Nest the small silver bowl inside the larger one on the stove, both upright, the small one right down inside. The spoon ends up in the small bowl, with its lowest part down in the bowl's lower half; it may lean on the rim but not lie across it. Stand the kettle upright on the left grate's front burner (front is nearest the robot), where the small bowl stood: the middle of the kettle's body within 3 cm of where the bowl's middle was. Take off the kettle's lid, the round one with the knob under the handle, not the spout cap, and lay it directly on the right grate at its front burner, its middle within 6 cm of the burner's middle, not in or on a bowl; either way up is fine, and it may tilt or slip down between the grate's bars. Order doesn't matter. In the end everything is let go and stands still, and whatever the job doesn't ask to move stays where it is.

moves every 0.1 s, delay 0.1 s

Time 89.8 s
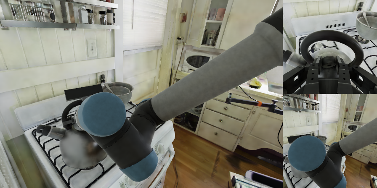C526 R452576352455556570584500555029

R545491469
R547498494499500499490
R546507529498500498490
R545510545498500497490
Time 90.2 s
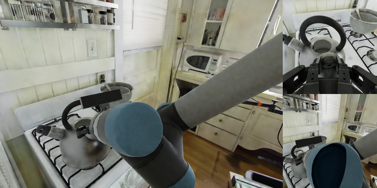C526 R466575345455557569584499555029

R539513561498500498490
R535513564498500498490
R531513567498500498490
R532513566498500498490
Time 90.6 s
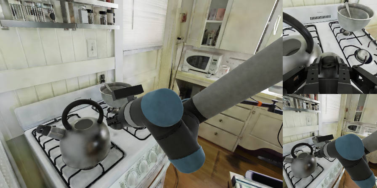C526 R482582368457561567584498555029

R532513567498500498490
R532514566498500498490
R528515567498500497490
R526515568498500497490
